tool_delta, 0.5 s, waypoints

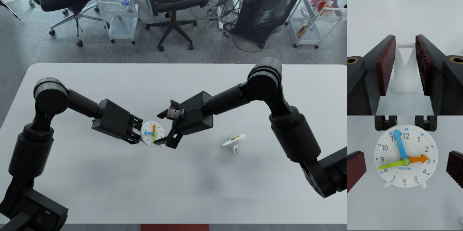R -48 582 246, -64 77 5, 8 0 100, 86. L -84 667 249, 60 79 -6, 9 0 100, 22. Camera 740, 1 89 46, 100 -1 0

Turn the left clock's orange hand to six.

R511480516498500502500 L500500500500500500478
